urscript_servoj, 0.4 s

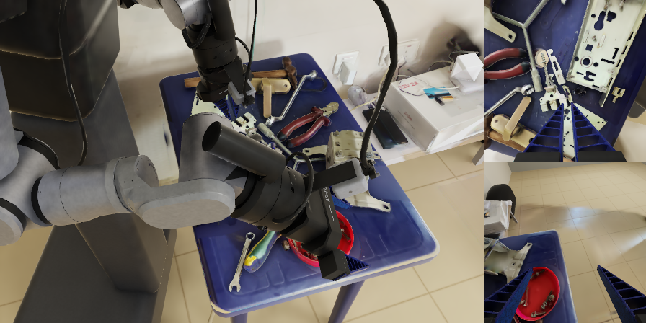R joints 2 -8 1 -120 -12 56 -95, 441 -218 161, 81 12 -58, 15 -99 1, 103. L joints -1 22 -37 -129 7 97 104, 221 119 78, 21 -9 -97, -84 -53 -13, 13. Camera 283 -532 705, -4 64 -77, 100 6 0
servoj([0.0296, -0.1474, 0.0260, -2.0863, -0.2111, 0.9690, -1.6585]) # right
rq_move(0) # right
servoj([-0.0259, 0.3926, -0.6424, -2.2520, 0.1192, 1.7012, 1.8097]) # left
rq_move(222) # left

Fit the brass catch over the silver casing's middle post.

servoj([-0.1026, 0.3439, -0.7996, -2.1652, 0.0982, 1.8194, 1.8136]) # left
rq_move(223) # left
